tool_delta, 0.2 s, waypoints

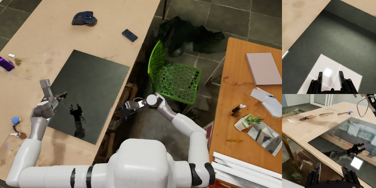R -158 1089 321, -89 34 -31, -34 -5 94, 49. L -538 1068 474, -5 72 69, 98 -11 19, 38. Camera 1192, 0 91 40, 100 0 0

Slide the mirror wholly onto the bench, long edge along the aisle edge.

done
